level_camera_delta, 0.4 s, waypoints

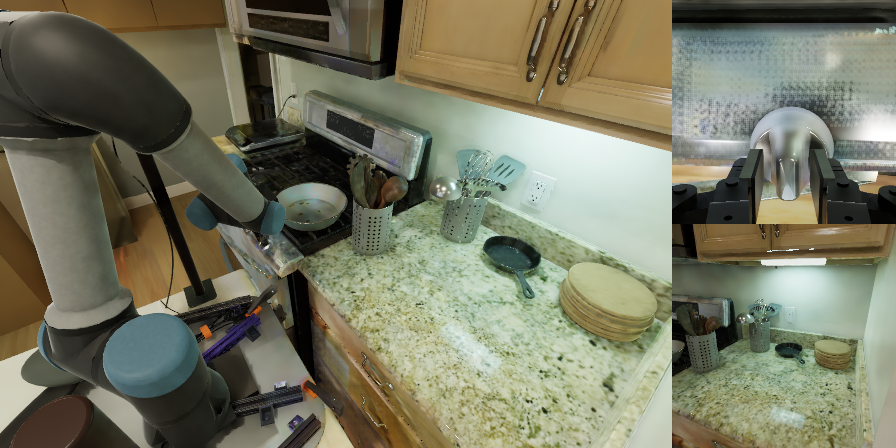R -235 617 756, 11 98 19, 60 9 -79, 25. Camera 664, 0 59 80, 100 0 0

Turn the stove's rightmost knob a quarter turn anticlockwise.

R501500500497478495499
